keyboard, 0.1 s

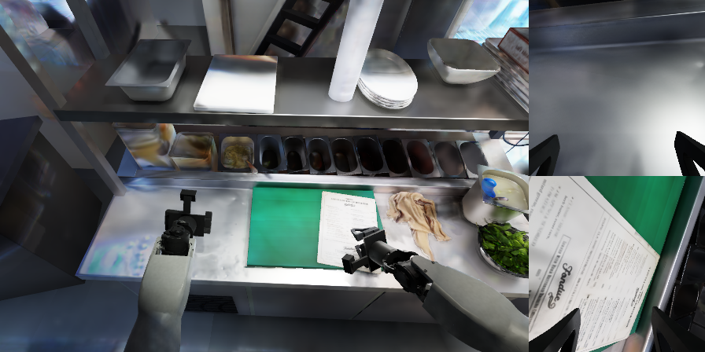R 274 726 351, -29 65 70, -26 -76 59, 55. L -236 733 441, -8 63 77, 99 14 -1, 89. Camera 821, 0 77 63, 100 0 0

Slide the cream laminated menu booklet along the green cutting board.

R> d3 f2 w14 l1
